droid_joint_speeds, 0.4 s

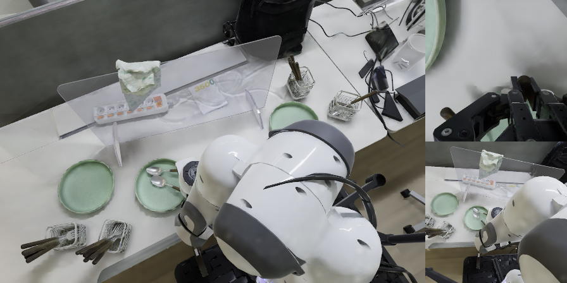R joints 13 16 10 -162 6 184 -23, 348 151 51, 8 7 -99, -64 77 0, 15. Camera 138 173 1039, 34 -17 -92, -45 -89 0

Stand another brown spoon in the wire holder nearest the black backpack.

[-0.31, -0.41, 0.26, -0.09, 0.11, -0.35, -0.20, 1.00]
